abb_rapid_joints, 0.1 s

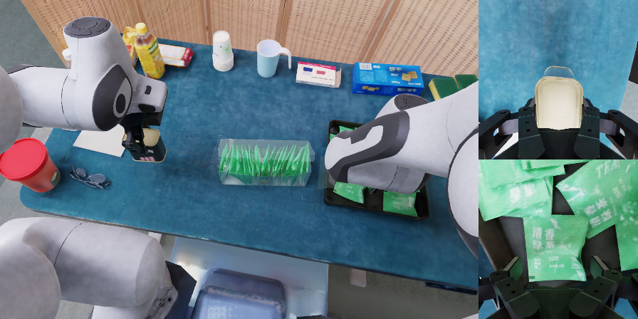R joints 19 9 -11 -152 4 160 -31, 411 -198 43, -2 -1 -100, -17 -98 1, 85. L joints 10 -28 9 -168 7 139 43, 305 346 160, -1 0 -100, -97 -24 1, 45. Camera -4 -3 810, 45 15 -88, 31 -95 0
T_ROB_R: MoveAbsJ [19.4,9.4,-10.9,-152.2,4.2,160.0,-30.5], vmax, fine, tool0;
T_ROB_R: g_MoveTo 85.0;
T_ROB_L: MoveAbsJ [9.9,-28.3,8.8,-168.0,6.9,138.8,43.2], vmax, fine, tool0;
T_ROB_L: g_MoveTo 45.0;

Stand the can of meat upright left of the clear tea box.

T_ROB_R: MoveAbsJ [18.2,12.7,-9.3,-151.3,7.0,163.3,-32.9], vmax, fine, tool0;
T_ROB_R: g_MoveTo 84.7;
T_ROB_L: MoveAbsJ [8.5,-20.4,10.7,-170.7,7.9,150.4,50.9], vmax, fine, tool0;
T_ROB_L: g_MoveTo 4.9;
